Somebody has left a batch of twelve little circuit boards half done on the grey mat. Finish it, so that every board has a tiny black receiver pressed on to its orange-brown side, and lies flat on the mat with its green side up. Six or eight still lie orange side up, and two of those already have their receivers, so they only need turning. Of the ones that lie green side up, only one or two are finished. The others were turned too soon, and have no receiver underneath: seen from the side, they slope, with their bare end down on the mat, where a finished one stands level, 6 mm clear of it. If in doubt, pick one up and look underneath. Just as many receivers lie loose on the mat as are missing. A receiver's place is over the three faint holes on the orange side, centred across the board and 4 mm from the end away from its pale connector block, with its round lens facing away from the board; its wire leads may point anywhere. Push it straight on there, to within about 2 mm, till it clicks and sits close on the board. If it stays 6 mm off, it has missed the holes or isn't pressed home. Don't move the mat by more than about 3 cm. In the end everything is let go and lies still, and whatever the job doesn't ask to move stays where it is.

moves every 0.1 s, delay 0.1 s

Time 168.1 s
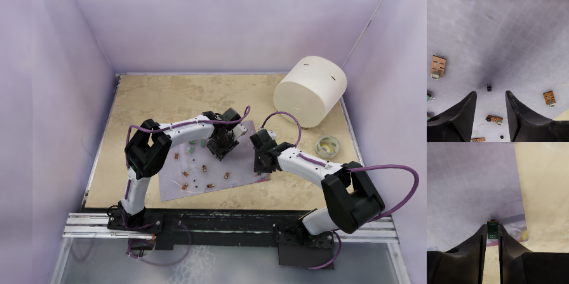C561 R538723338497592538600506493013 L497724353517598512564499423035

R505505497496502495490 L498507500499500504500
R505505497496502495490 L499507500498500504500
R505505497496501495490 L499507500498499503500
R505505497496501496490 L500506501499499503500
R504503497497501497490 L500504500
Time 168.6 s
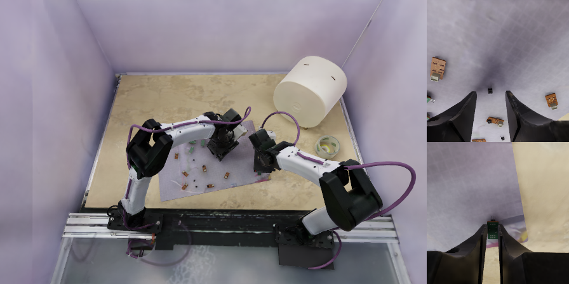C561 R538724338500593536600503492013 L497725353516598512564499423035

R503501497 L500504500
L500504500499499502483
L500504500498499502483
L499504500498499502488
L499502500
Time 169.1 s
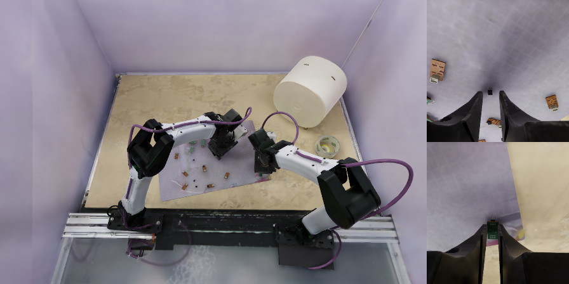C561 R539724337502594534600501491013 L497725354515598512564500423019

L498501499
L498499499
hold
hold
hold
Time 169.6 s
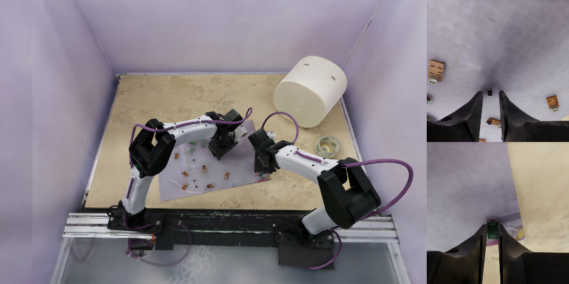C561 R539724337502594534600501491013 L497726353513598511564500423019

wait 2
R499500501500499500514 L500500501501500499495
R499500501500499500514 L500500501501500499495
R499500501500499500513 L501500501501500500495
L501500500501500500495
L501500500500500499495
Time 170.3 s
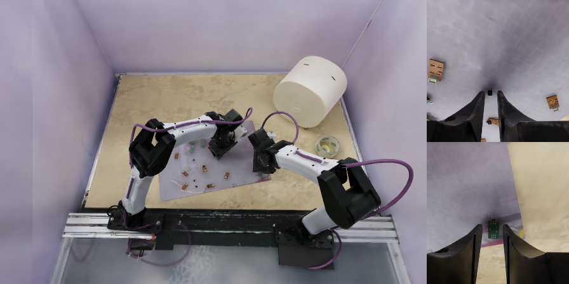C561 R539724337502594535600501491026 L497726353513599511564500423013

L500500500500500499495
L501500500500500499495
L500500500500500500495
L500500499500500500495
L499500500500500500495
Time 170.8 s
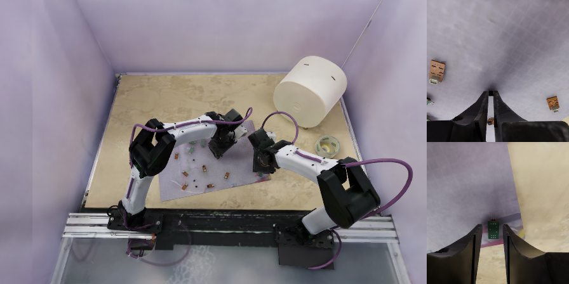C561 R539724337502594534600501491026 L497726354514598512564500423004

hold
L499500500500500500508
hold
R500499500
R500495500
R500492500 L499499499
R501485499 L499495499
R503479497 L499492499
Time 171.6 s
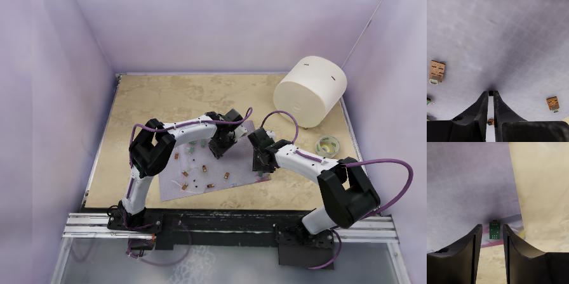C561 R538723338502594535600501492026 L497726354514598512564500423005

R509473495 L500485498500499500500
R514469494 L501479496
R524470493 L504472491500495500500
R534473492 L509465487501492499500
R541481490 L517463480502488497500
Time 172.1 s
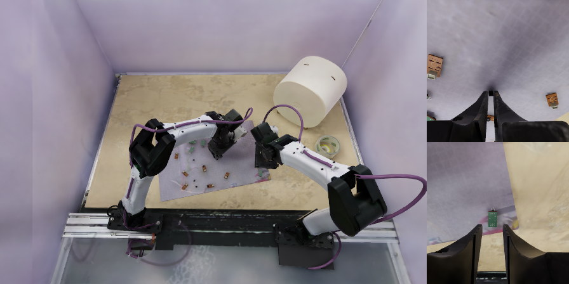C561 R542714339502593536600501492026 L497724351511599510566500425005

R543487489 L521464474503484496500
R537493488 L521472471503480495500
R531499486497498500500 L519480473503479496500
R521505484496497500500 L514486480502481497500
R515507484496498500500 L508493484502483498500
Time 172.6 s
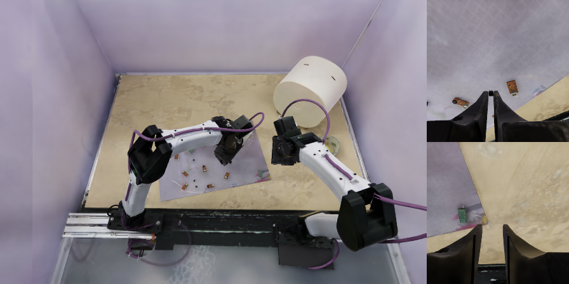C561 R555709339502593538600501490026 L505718341513598515578499438005

R510506485496498500500 L505498487501484499500
R509505487497499501500 L504499489502486499500
R507505487497500501500 L505495493502490498500
R506505488 L505496496503492497500
R504505488 L504498499503493497500
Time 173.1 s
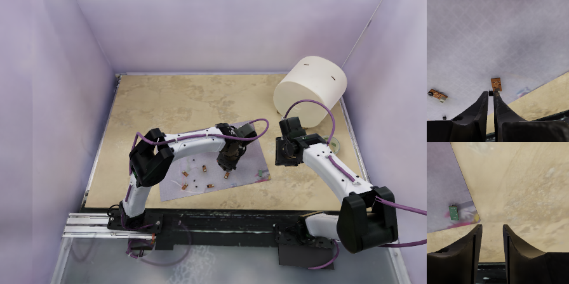C561 R557709338502593537600501492026 L506720336510598515586500449005

R504505488 L504499499503493497500
R504505488 L505496500503495497500
R504505488 L505496501503496497500
R504504489 L504497502503496498500
R502503493 L502498502503497498500
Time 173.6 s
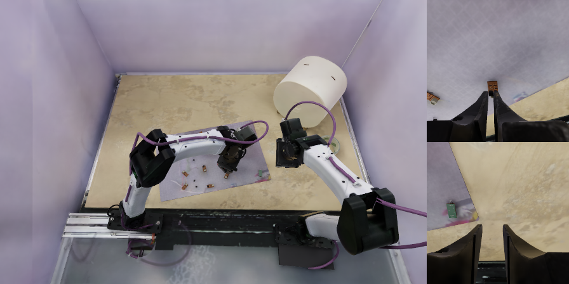C561 R558710336501594535600502492026 L506722335510598517589499454005

R501501497 L502497502503497498500
L502496501502498499500
L502494502
L503493502
L503493502
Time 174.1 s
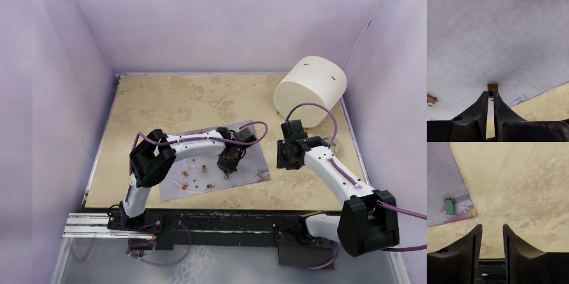C561 R558710335501594535600502492026 L506723335509598517590499456005

L503493502
L503493502
L503493502
L503493502
L502494502
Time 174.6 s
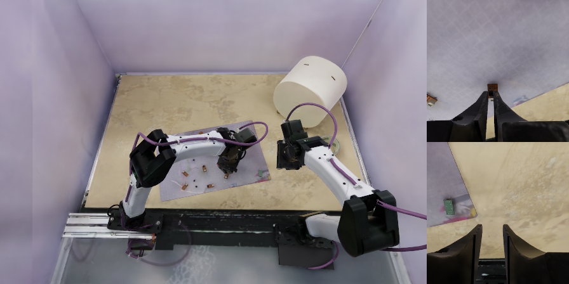C561 R558710335501594535600502492026 L506723335509598518590500457005

L502494502
L501495501
L501497500
hold
L498501499
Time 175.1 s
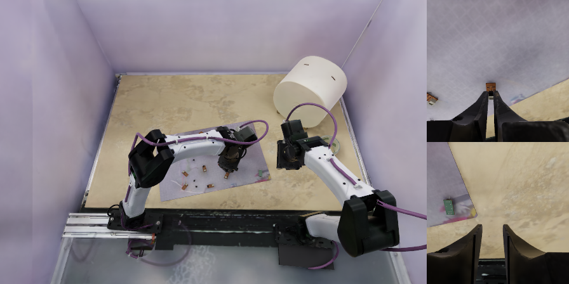C561 R558710335501594535600502492026 L507721336511598519590499457005

L498502499
L499502499
hold
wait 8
L499501499500500500490
L499502499
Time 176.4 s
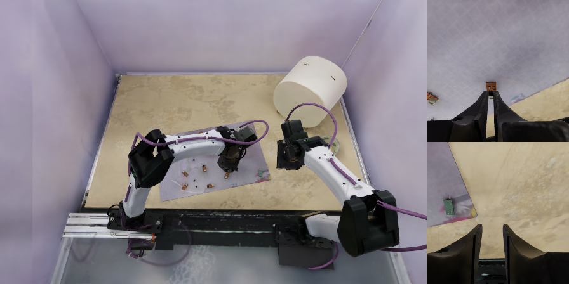C561 R558710335501594535600502492026 L507721336511598519590499457005

L499503499
L499505499499500501496
L498507498
L498509498498500502496
L497512497498500503496
L497514497498500503496
L496515497497500504496
L496517497497500504496
L495517496497500504496
L494518496497500504496
L493519496497500505496
L493521495497500505496
L491523494496500506496
L490525494496500507496
L491524494496500506496
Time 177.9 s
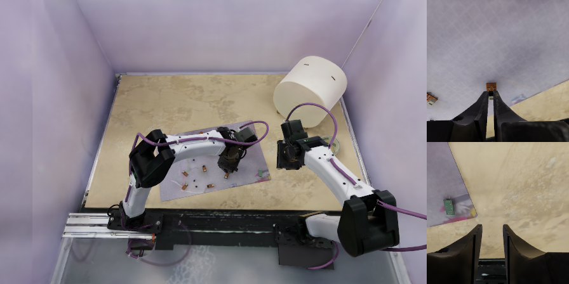C561 R558710335501594535600502492026 L507722336509598518590500457005

L491523494496500506496
L491522494496500506496
L492521495496500505496
L492520495496500505496
L492520495497500505496
L492520495497500505496
L492520495497500505496
L492519495497500505496
L492519495497500505496
L492519495497500505496
L492519495497500505496
L492519495497500505496
L492518495497500505496
L493519495497500505496
L493518496497500504496
L494518496497500504496
L495519496497500504496
L496518497498500503496
L496518497498500503496
L496518497498500503496
L495518497498500503496
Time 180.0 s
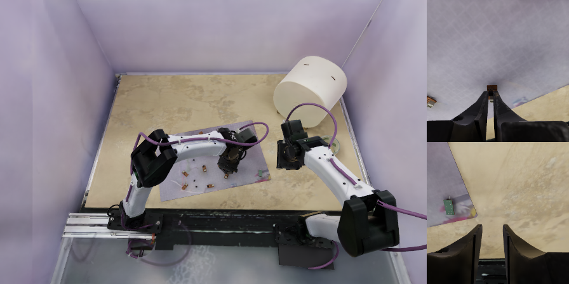C561 R558710335501594535600502492026 L507724336509598518590500457005

L494517496497500504496
L494513496497500503496
L494513496498500503496
L494512496498500503496
L494513496498500503496
L494513496498500503496
L494513496497500503496
L495509497498500503514
L496506497499500502506
L499496500500500499500
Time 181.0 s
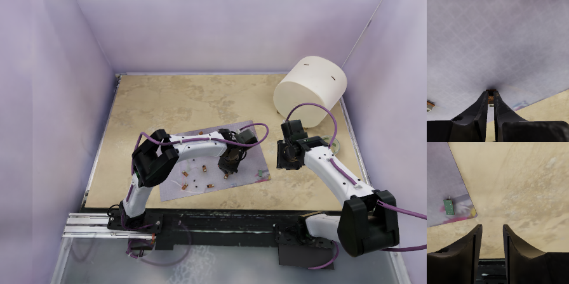C561 R558710335501594535600502492026 L506725336507598518590501457013

L504485502502500496500
L504482502502500495500
L505480503503500494500
L505480503503500495500
L505481503502500495500
L505481503502500495500
L505481502502500495500
L504481501502500495515
L503482499502500495515
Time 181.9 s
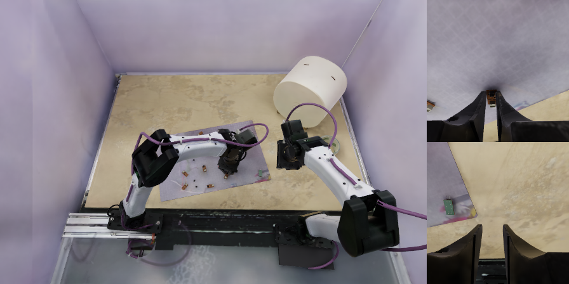C561 R558710335501594535600502492026 L506725336508598518590501457014

L500485495502501495512
L498489491501501496500
L500490491501501496500
L504491493501501495500
L506491495502500494500
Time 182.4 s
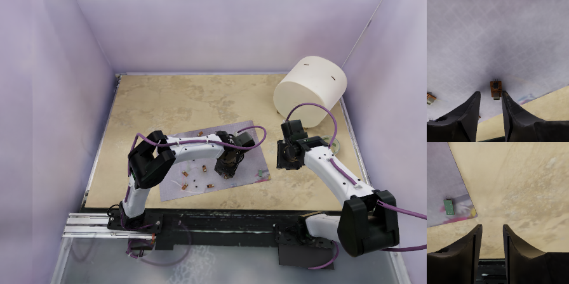C561 R558710335501594535600502492026 L504725333507598518590501456025

L504492496502500495500
L504493496501500496500
L503495496501500497500
L504496498501500497500
L504496499502500497500
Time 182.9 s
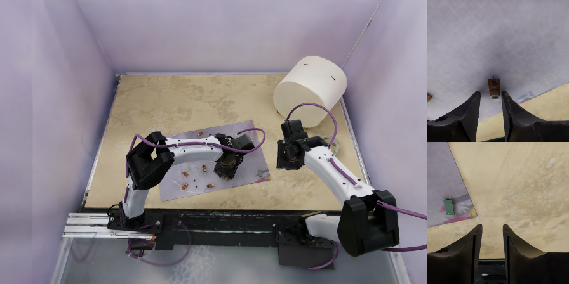C561 R558710335501594535600502492026 L503726331509598518590500456025

L504496499502500497500
L503496499502500497500
L504496499
L504496499
L504496499
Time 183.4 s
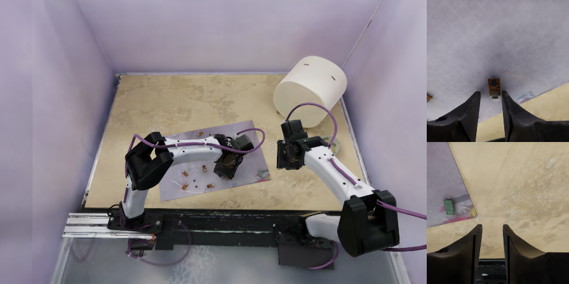C561 R558710335501594535600502492026 L503726331509598519590500456025

L504496499
L503496499
L503496499
L503497499
L503497500
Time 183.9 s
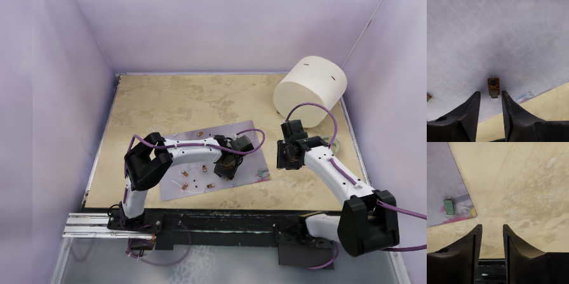C561 R558710335501594535600502492026 L504726331510597520590500456025

L502497501
L501497501
L501497502
L500497502
L500497502
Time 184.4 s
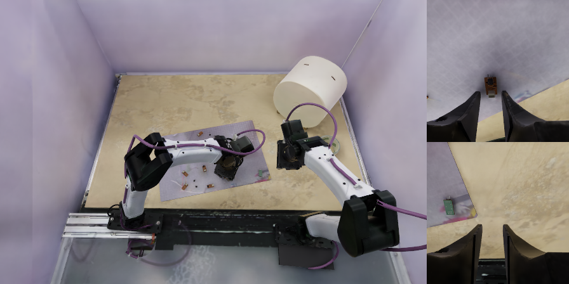C561 R558710335501594535600502492026 L504726330511597519590499456025

L500497502
L500497502
L500498502
hold
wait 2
R500500500500500500529 L501500500500500500474
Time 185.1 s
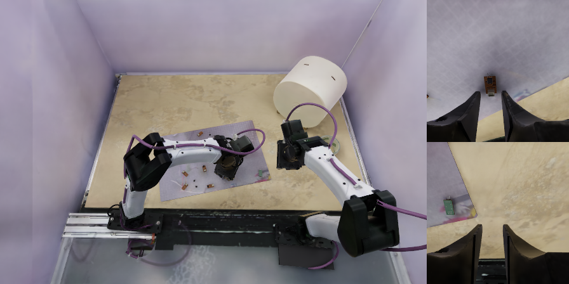C561 R558710335501594535600502492026 L504725330511597520590499456025

R500500500500500500529 L500500500500500500474
R500500500500500500520 L501500500500500500484
L500501501500500501493
L500500500500500501493
L500500501500500500493
L500500501
L500500501
R499500500
R497498501500499502500
R495497502501499504500 L501499500
R491495503501499508500 L501496500
R487492505502498512500 L500493500
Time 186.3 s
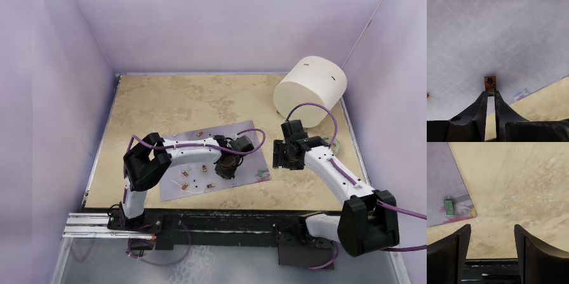C561 R558710335500594535600503491054 L505724331512597520590498456007

R481488507503498517500 L499487501499500499493
R476485509504497520500 L498482501499500497493
R471481512505496524500 L497476503498500493493
R467477514506496526500 L496470506498499489493
R465474515507496528500 L495469509497499483493
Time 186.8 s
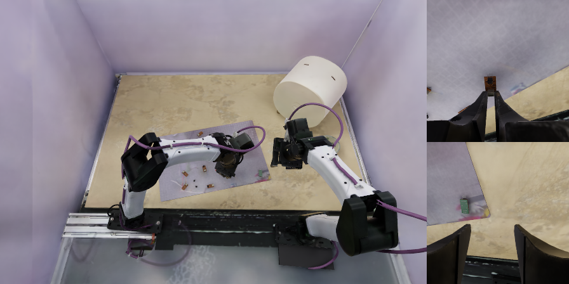C561 R553709337483592535597521491054 L505719331516597519590493456007

R463472516507495529500 L493473509496499481493
R463471517507496530500 L492480508494499478493
R462470516507496531500 L496484509494500475493
R462470516507496531500 L499485509494501472493
R462472515507495531500 L502483510495501469493
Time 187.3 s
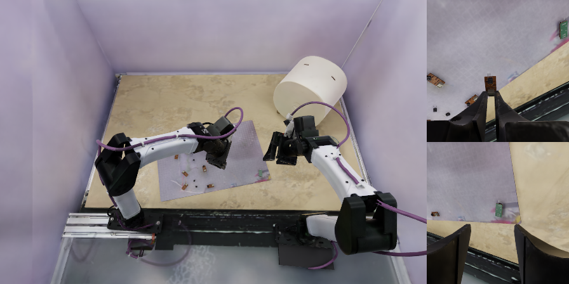C561 R544703342457581540587548495054 L500709337538591515588469464007

R463474513506495531500 L505480510496502468493
R463477511504495531500 L507478511497502466493
R464478510504495531500 L508476511497502466493
R464476510504495531500 L507476510497502466493
R465474510505495531500 L507474510496502465493
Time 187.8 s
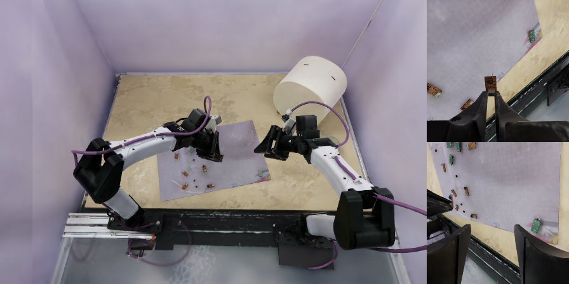C561 R534699347435562544569572499054 L498703342566574513574440470007

R465472511505494531500 L507473509496501465493
R465471511506494531500 L506472509496501464493
R465470510507493531500 L506470509497501464493
R465469509507493531500 L505468509498502464493
R464467508508492531500 L504465509498502464493
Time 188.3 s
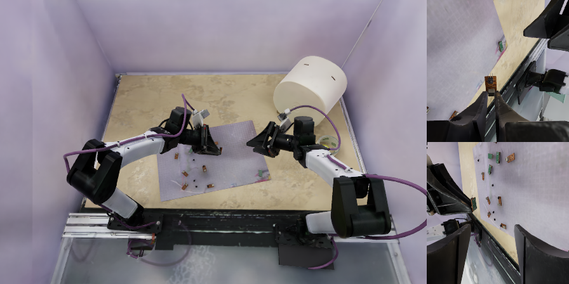C561 R525696352420538546544590501054 L498697347587548513549415479007

R465465508509492530500 L504467509498502465493
R468464507510493529500 L502472508497502466493
R471463505510493526500 L502478506497502469493
R473463502511494524500 L501478504498502471494
R476466499510494519500 L501477502500502476494
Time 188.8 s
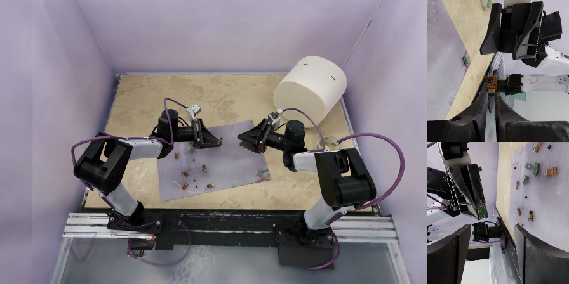C561 R515691357412512546516599505054 L499690352598515515517402487007

R479470498509495516500 L500478500502502479493
R482476497508496511500 L499483498502502485493
R484480499507497508500 L499490496502502489493
R485483500506498505500 L498497495501502493494
R485485501505498504500 L498501495501501496494
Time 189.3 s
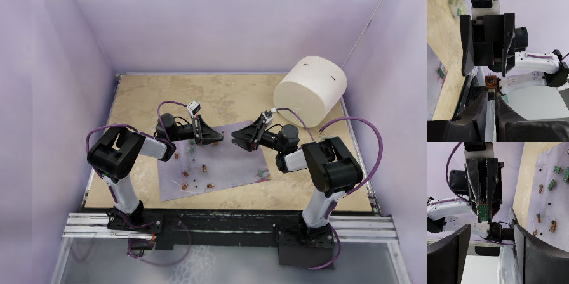C561 R509687356410499543504599510054 L500683354599497514499401486007

R485487502505499503500 L498504495
R485488503504499503500 L498506495
R488489504504499502500 L498507495
R489489504504499502500 L498508495
R488489504505499502500 L498508495
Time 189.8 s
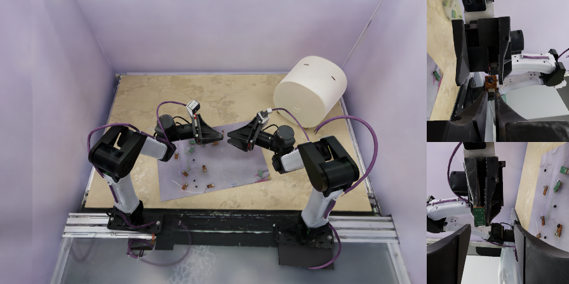C561 R506687356410498543503599510054 L500683354599495514497401485007

R487490503504499502500 L498507496
R487491502504498502500 L499503498
R489490503504498502500
R491489503504499502500
R492489503504499502500
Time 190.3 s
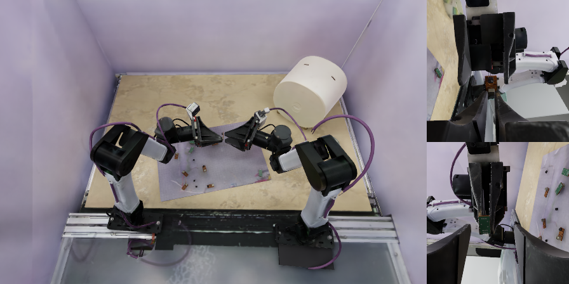C561 R503687357410498543503599510054 L500684353599495513497401485007

R493489502504498501500
R493489501504498501500
R494490501504498501500
R494491501504498501500
R495492501503498501500
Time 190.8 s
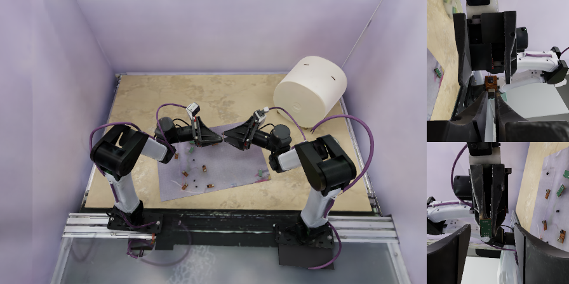C561 R502686357410497543502599512054 L500684353599495513497401485007

R497494500
R499498499
hold
hold
R500500499500500500460
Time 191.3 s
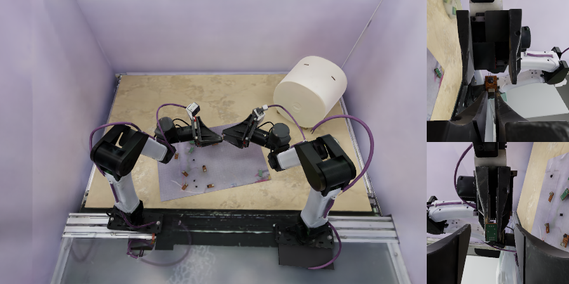C561 R502684358409496542502599514054 L500684353599495513497401485007

R500500499500500500460
R500500499500500500460
R500500499500500500484
R500500499500500500488
R500500499500500500489
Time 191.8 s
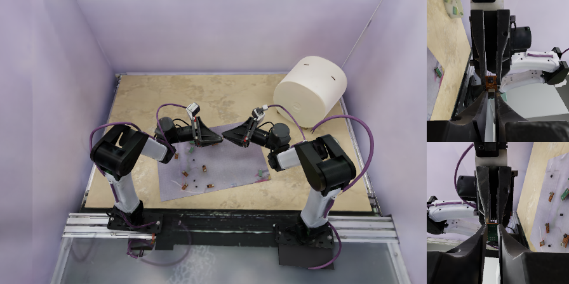C561 R502684358409496542502599514013 L500684353599496513497401486007

R500500499500500500489
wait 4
L500499500500500500522
L500499500500500500522
L500499500500500500519
hold
hold
hold
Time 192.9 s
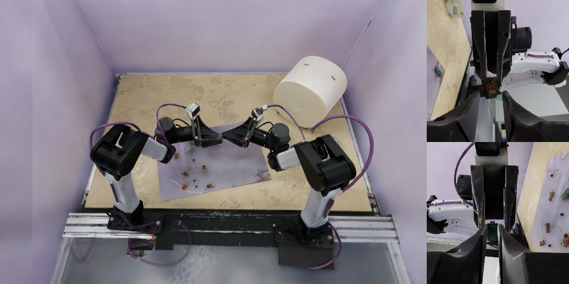C561 R501684358409496542502599514013 L500685353599496513498401487028

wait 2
R502500500 L499499500
R504500500 L497499500501500500510
R507501499 L494499501501501500510
R509502499501499497490 L491501499502502502507
R513503500501499494490 L489502497504503504500
R515505502502499489490 L489505493507505507500
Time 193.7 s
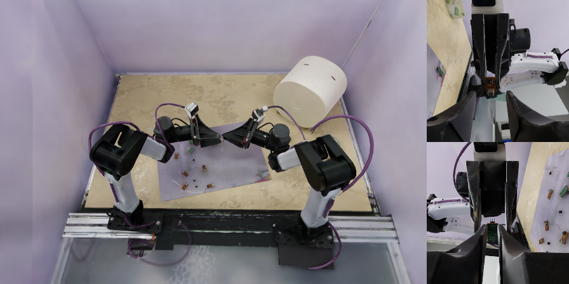C561 R503685357409497541503599513013 L498686354599497514499401487037

R515508502502499485490 L490505488511507509500
R513515502502498480490 L492507483515510513500
R511521503501497476490 L494511480517512515500
R509524506501497472490 L496515479518514518500
R508526506501497470490 L497519478518514520500
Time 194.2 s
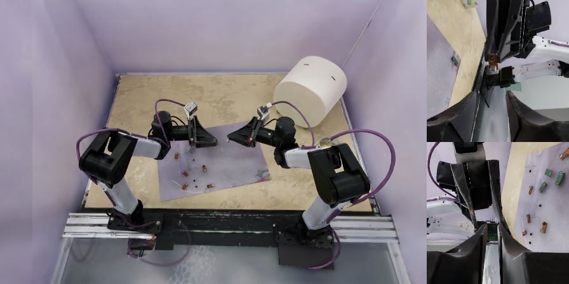C561 R507688358410514541523596517013 L495688351599510506511405472037

R508529505500497468490 L498523474518515521500
R509532504499498467490 L498525470517515522500
R509533502499498466490 L499527468517516523500
R509532500500498466490 L498527470518515523500
R509530500500498466490 L497526472519514523500
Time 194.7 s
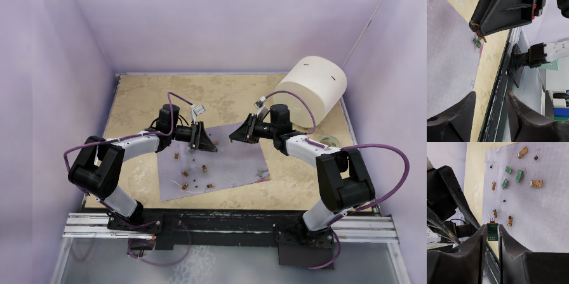C561 R509696361419544540554582519013 L495694344594533495526417450037

R510530501500498466490 L496525472519514523500
R511530503500498466490 L495523473519514522500
R512533503499498466490 L495521475520514522500
R513537502498499466490 L495520477520514522500
R514538502498499465490 L495519478521514522500
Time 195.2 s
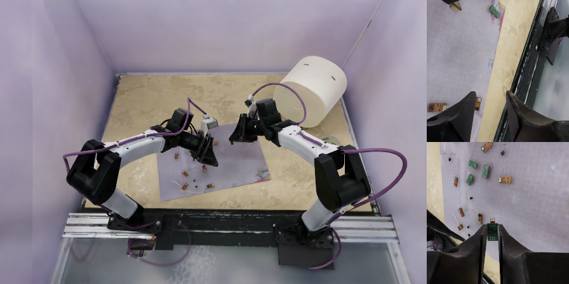C561 R510703362439569539579557523013 L494703334581558490535438429037

R514535502499499466490 L496518480521513521500
R513533503499499467490 L495517481521513521500
R514531502499499469490 L495517483521512520500
R514530502499499470490 L495516485521512520500
R513529500499499472490 L495516488520511519500
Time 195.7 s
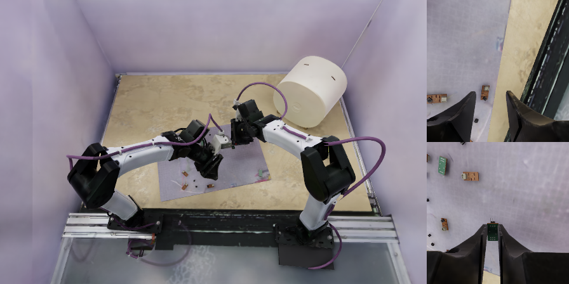C561 R510713363464585538593528525013 L494711325562578492533465412037

R512527500499500474490 L495516491520511519500
R511524499498500478490 L496517495518510517500
R511521499498500481490 L496520497516509517500
R511514500498500486490 L496517500511506513500
R510511500498500489490 L495518501509505512500
